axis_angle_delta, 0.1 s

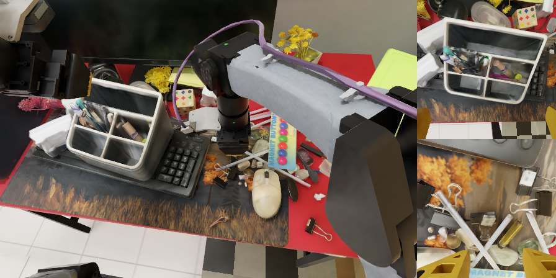R 346 28 73, 5 0 -100, 99 13 5, 39. L 279 298 302, 45 -1 -89, 0 -100 1, 93. Camera 56 -1 558, 50 15 -85, 15 -98 -8

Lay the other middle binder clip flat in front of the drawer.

right position: -0.8 1.2 -1.5; rotation: -0.15 0.86 0.49 4.1; gripper: 4.0
left position: 0.0 0.0 0.0
